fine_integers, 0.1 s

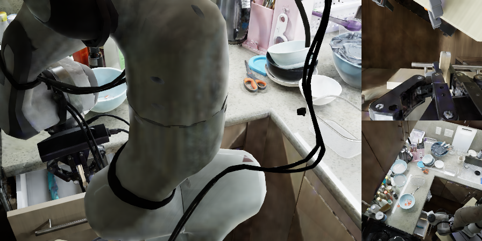R 213 253 68, -12 -18 -98, -52 85 -9, 11. Camera -387 -75 784, 76 14 -63, 18 -98 0
21346,25332,6770,7873,-28576,2139,1131

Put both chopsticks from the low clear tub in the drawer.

25486,28015,2388,7610,-28790,1017,33
